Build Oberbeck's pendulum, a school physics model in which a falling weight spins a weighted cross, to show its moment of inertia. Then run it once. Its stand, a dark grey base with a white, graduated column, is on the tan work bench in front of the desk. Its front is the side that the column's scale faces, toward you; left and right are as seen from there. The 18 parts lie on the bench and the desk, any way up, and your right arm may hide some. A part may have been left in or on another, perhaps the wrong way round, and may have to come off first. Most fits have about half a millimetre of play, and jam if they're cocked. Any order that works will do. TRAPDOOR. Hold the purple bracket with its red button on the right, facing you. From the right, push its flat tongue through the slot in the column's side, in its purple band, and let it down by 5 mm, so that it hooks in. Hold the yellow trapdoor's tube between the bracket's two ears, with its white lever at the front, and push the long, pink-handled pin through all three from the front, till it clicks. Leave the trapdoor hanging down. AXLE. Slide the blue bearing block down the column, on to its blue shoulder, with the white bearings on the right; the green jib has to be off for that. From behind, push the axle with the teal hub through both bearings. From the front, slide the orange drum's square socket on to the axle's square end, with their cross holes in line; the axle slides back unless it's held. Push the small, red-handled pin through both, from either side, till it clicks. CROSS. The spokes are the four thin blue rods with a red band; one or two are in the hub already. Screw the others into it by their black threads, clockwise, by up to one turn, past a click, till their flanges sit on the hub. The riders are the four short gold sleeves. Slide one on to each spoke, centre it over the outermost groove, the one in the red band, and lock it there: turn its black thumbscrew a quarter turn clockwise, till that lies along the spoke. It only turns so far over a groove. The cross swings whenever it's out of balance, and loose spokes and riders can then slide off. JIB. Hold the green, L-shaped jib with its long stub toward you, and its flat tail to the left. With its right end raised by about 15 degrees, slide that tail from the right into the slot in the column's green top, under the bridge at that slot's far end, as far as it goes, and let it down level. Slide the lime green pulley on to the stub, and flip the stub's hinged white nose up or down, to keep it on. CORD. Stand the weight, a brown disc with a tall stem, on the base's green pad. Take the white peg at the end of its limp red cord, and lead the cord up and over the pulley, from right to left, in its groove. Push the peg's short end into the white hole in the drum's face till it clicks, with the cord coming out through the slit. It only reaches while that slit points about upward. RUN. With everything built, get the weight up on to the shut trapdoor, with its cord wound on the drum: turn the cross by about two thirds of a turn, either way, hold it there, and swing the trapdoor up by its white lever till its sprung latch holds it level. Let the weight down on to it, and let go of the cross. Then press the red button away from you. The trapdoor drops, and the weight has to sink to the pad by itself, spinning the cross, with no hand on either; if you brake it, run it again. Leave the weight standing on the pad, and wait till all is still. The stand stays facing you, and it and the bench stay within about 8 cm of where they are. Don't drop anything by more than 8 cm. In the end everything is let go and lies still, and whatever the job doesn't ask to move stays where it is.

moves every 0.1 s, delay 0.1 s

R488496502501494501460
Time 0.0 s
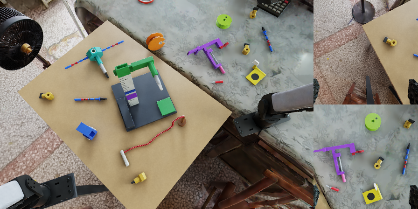C569 R579600369484587546595500532094 L369601296486589544594498535094

R476492505501487503460
R463489506503480504460
R453486506504475505480
R448487500504473505490
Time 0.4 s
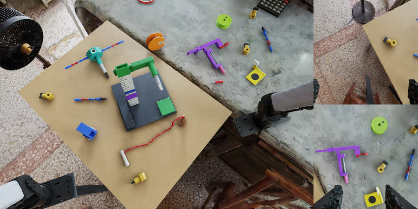C569 R572599370477587544590502544036 L369601296486589544594498535094

R448487499505472506500
R448488496504472506500
R448488495505473507500
R446487492505472507500
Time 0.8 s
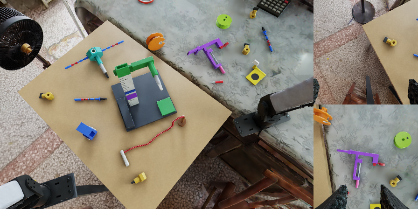C569 R558598369464586537575504566036 L369601296486589544594498535094

R446487490505472508500
R447486488505472508500
R447487486505472508500
R461488490505480507500
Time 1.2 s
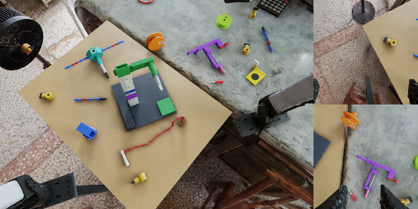C569 R543597365452583527555505583036 L369601296486589544594498535094

R462488488505480508500
R460487485505479508500
R465488487504482507500
R462488485504480508500
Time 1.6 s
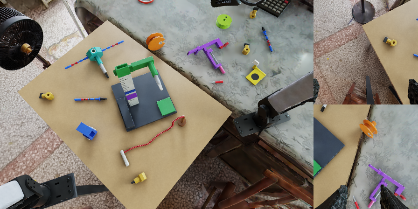C569 R533597361445581519539505592036 L369601296486589544594498535094

R460488482504479508500
R465488484504481508500
R463488481503480509500
R462487479503479509500
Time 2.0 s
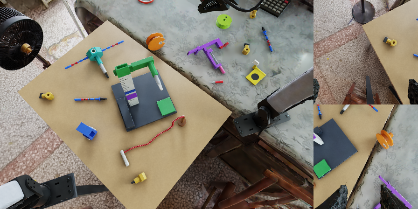C569 R525596356440579511524505597036 L369601296486589544594498535094

R466488481503482508500
R464491477502480508500
R464495474501480508500
R467495476501481508500
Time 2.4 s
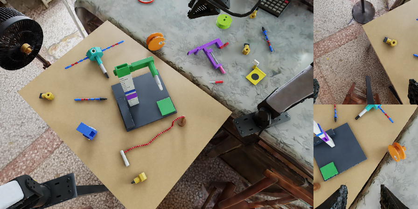C569 R518596351436577502509505599036 L369601296486589544594498535094

R465496473501481508500
R464496471501480509500
R466497473501481508500
R466499471500482508500
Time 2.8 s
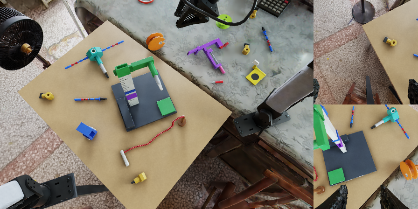C569 R507596342433574491489503599036 L369601296486589544594498535094

R465501469500482508500
R468500469500483507500
R469505469499485506500
R472508474499487505500
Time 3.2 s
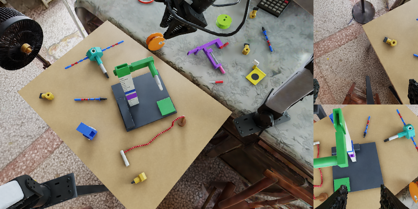C569 R499597334432571482475501597036 L369601296486589544594498535094

R474510475499489505500
R476508478499490504500
R480506483499492504500
R483505487499494504500
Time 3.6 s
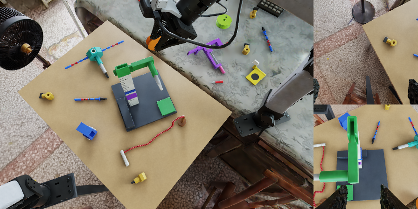C569 R494600328433570477467500595036 L369601296486589544594498535094

R485506489498495503500
R487506489497496502500
R487505489497497502500
R488507489497497502500
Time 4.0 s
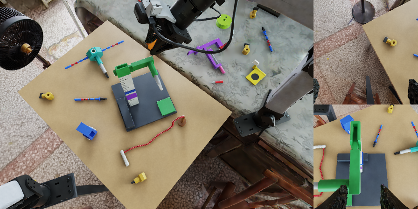C569 R491602326432570476465498594036 L369601296486589544594498535094

R488508489497498501500
R489506491497498501500
R490503492497499501500
R492503495497499501500
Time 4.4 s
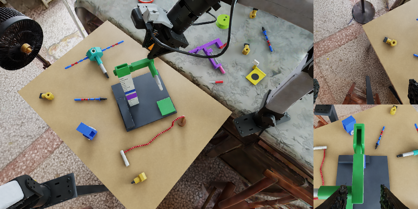C569 R490603324432569475464499593036 L369601296486589544594498535094

R494503495497499501500
R494504495497499500500
R495503494497499500500
R495502495497499500500
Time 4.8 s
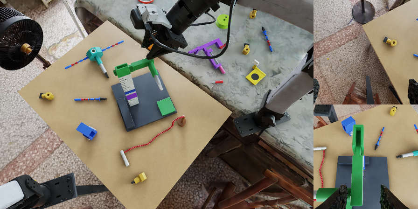C569 R489604324432569475464498593036 L369601296486589544594498535094

R496502495
R497501496
R498499496
R499499497
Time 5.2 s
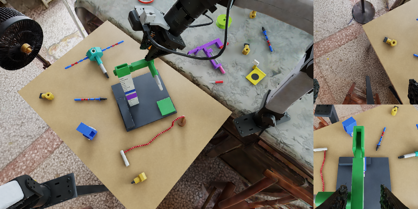C569 R488605324432569474464500593036 L369601296486589544594498535094

hold
hold
hold
hold
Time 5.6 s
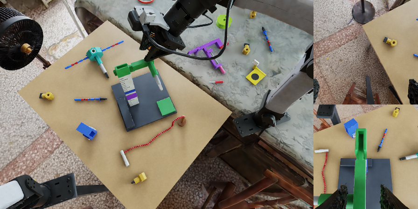C569 R488604323432568472463501593036 L369601296486589544594498535094

hold
R493503498501500502500
R486505496502501503500
R487505496502501503500
R488505498502501502500
R490507502
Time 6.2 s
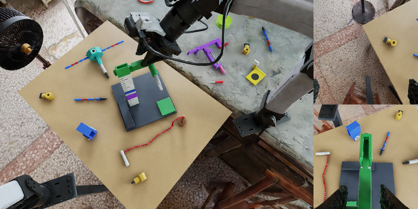C569 R485606320432567471461501592036 L369601296486589544594498535094

R491510502
R494509502
R495507503502502499500
R495505504502502499500
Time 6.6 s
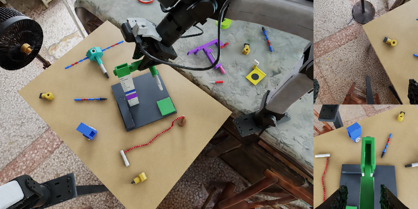C569 R483609319431566470461501592036 L369601296486589544594498535094

R495507503502502499500
R496505503502502499500
R496505503503502499500
R496506504503502499500
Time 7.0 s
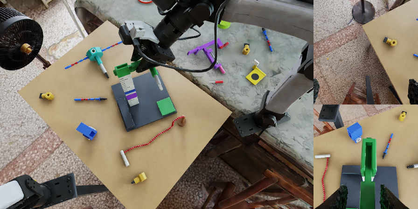C569 R482610318432566469460502592036 L369601296486589544594498535094

R497506504503502499500
R498505505503503499500
R499503506503503499500
R499502506503503499500
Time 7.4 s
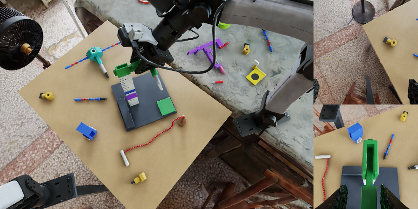C569 R481611317432566469460502592036 L369601296486589544594498535094

R500502507503503499500
R500502507503503499500
R500502506503502499500
R500501504
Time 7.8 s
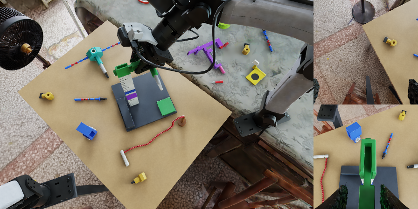C569 R481611318432567471462501592036 L369601296486589544594498535094

R500501503
hold
hold
R500499500500500500495
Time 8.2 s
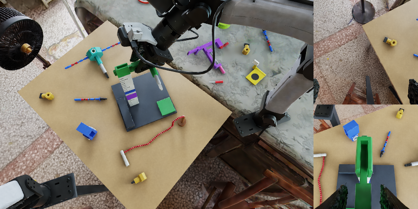C569 R481612319432568472462501593036 L369601296486589544594498535094

R500499500500500500495
R500499500500500500490
R500499500500500500490
R500499500500500500490
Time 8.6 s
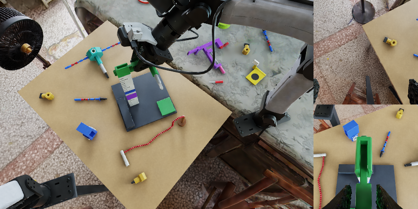C569 R481612319432568472462500593023 L369601296486589544594498535094

R500499500500500500490
R500499500500500500490
R500499500500500500492
R500499500500500500493
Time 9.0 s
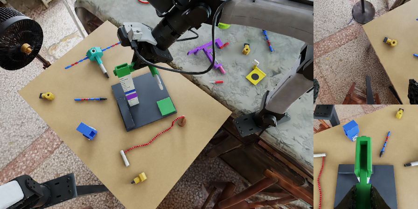C569 R481612319432568472462500593013 L369601296486589544594498535094

R500500500500500500495
R500499500500500500495
R500499500500500500505
hold
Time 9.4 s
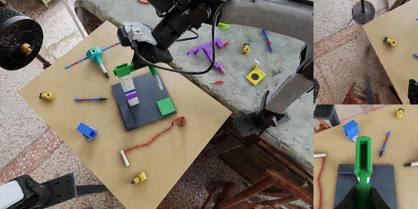C569 R481612319432568472462500593013 L369601296486589544594498535094

hold
hold
R503499499501500496500
R506499499502500492500
R510499499504500489500
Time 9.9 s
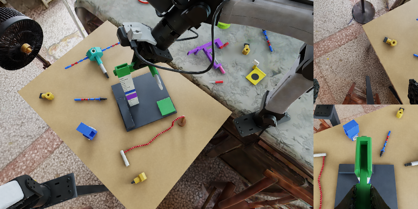C569 R481611319434570472463501593013 L369601296486589544594498535094

R512500499504500489500
R511499499505500488500
R511499499505499486500
R512499499505499485500
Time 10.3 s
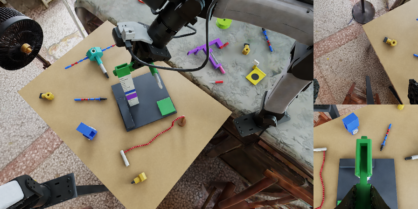C569 R481610319441577475463502593013 L369601296486589544594498535094

R512499498505499485500
R511498498505499487500
R511496499504499489500
R511496499503499491500
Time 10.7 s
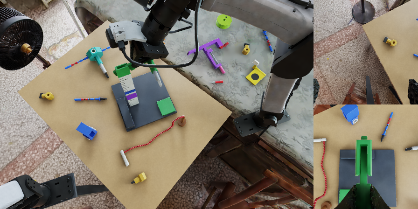C569 R481609319450584479463502593013 L369601296486589544594498535094

R510494498501499496500
R508493498500498500500
R510493499
R513492499
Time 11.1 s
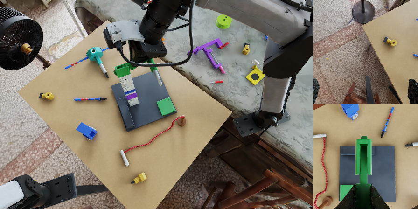C569 R481608319453586480463502593013 L369601296486589544594498535094

R514492499
R515492499
R517492501
R519493502500498500500
R520492503
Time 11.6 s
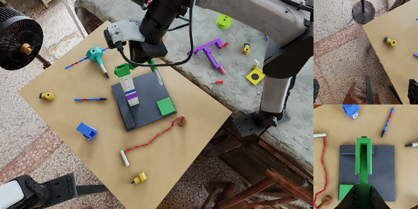C569 R481609319453586480462501593013 L369601296486589544594498535094

R522493505501500500500
R524493507
R523492507
R521492506
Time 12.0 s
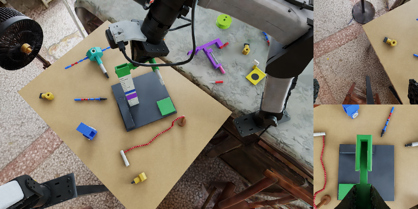C569 R483609320453586479462501592013 L369601296486589544594498535094

R518492505
R518492504
R518492504
R518492504
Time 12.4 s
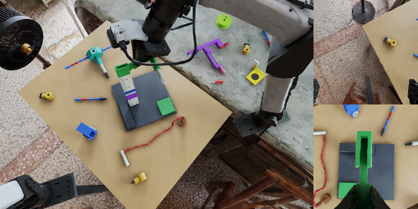C569 R483609320453586480461501592013 L369601296486589544594498535094

R516491504
R510493502
R501497498
R496503497
